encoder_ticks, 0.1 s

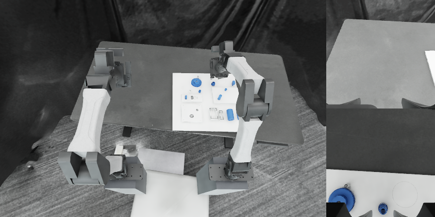R joints 3 122 98 -37 0 0, 490 -226 63, 50 2 -87, 5 -100 0, 37. L joints 0 73 72 -41 0 1, 342 248 229, 75 -1 -66, -2 -100 -1, 74. Camera -131 50 871, 47 1 -88, 1 -100 -1
2081,3434,3167,1631,2050,2049,37,2044,2879,2871,1585,2053,2059,74

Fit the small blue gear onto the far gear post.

2081,3431,3161,1628,2050,2047,37,2044,2879,2871,1585,2053,2059,74
